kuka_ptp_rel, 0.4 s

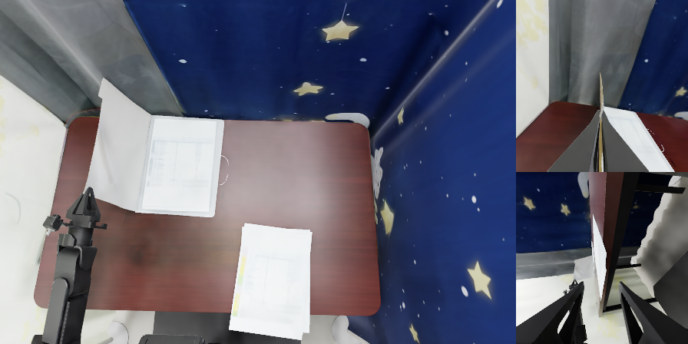R joints 64 24 9 -87 -97 59 -3, 0 -246 18, 95 27 -18, -17 -5 -98, 53. L joints -15 -27 5 117 41 5 -7, 395 314 204, 100 -6 7, -8 -97 24, 2. Camera 211 -120 1078, 27 1 -96, 3 -100 0

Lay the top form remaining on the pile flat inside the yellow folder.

R: PTP_REL {A1 -0.02, A2 -0.24, A3 -0.24, A4 0.33, A5 0.39, A6 0.39, A7 0.05}
R: GRIP(53.6)
L: GRIP(0.0)
